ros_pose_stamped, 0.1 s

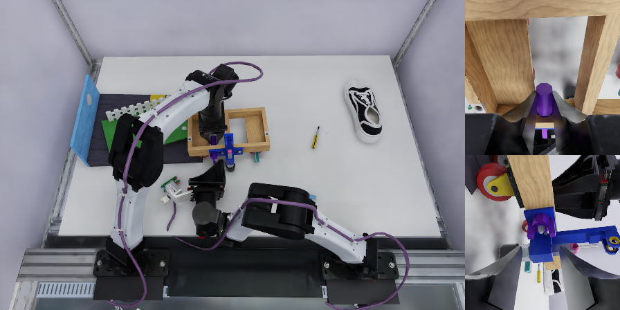R 261 79 73, 100 8 0, 1 -17 99, 46. L 358 93 84, 20 2 -98, 6 -100 -1, 18. Camera -181 12 955, 48 2 -88, 1 -100 -2
right_pose: {position: {x: 0.2611, y: 0.0789, z: 0.0735}, orientation: {x: 0.522, y: 0.475, z: 0.559, w: 0.435}}
right_gripper: {position: 0.0462}
left_pose: {position: {x: 0.3581, y: 0.0930, z: 0.0845}, orientation: {x: -0.994, y: -0.030, z: -0.100, w: 0.009}}
left_gripper: {position: 0.0176}

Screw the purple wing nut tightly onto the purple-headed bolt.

right_pose: {position: {x: 0.2611, y: 0.0789, z: 0.0737}, orientation: {x: 0.523, y: 0.474, z: 0.559, w: 0.434}}
right_gripper: {position: 0.0466}
left_pose: {position: {x: 0.3579, y: 0.0930, z: 0.0844}, orientation: {x: -0.995, y: -0.030, z: -0.100, w: 0.009}}
left_gripper: {position: 0.0021}
